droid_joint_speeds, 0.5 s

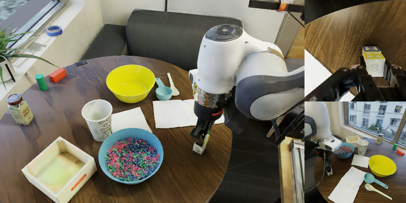R joints 2 -15 5 -143 1 128 21, 436 51 54, -2 0 -100, 28 96 0, 29. Camera 438 521 651, 22 -67 -71, -95 -31 0

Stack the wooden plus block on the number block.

[0.00, 0.01, 0.00, 0.00, 0.00, 0.01, 0.00, 0.99]
